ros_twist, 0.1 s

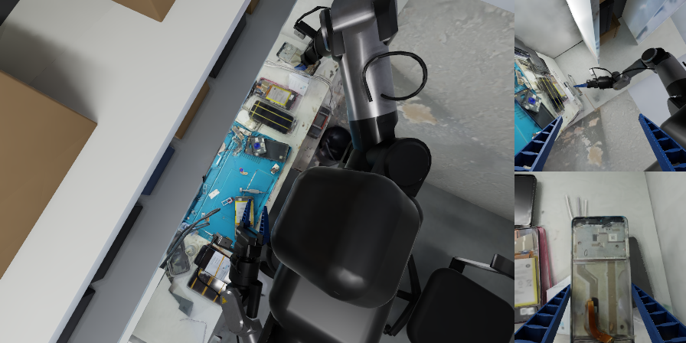R 284 -606 73, 42 -5 -91, -11 -99 0, 76. L 186 -13 206, 30 -94 17, -50 0 86, 97. Camera 180 -3 940, 7 -14 -99, -89 -45 0

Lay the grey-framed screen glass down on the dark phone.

right_twist: {linear: {x: -0.004, y: -0.016, z: -0.005}, angular: {x: 0.00, y: 0.00, z: 0.00}}
right_gripper: {position: 0.065}
left_twist: {linear: {x: 0.000, y: 0.000, z: 0.000}, angular: {x: 0.00, y: 0.00, z: 0.00}}
left_gripper: {position: 0.098}
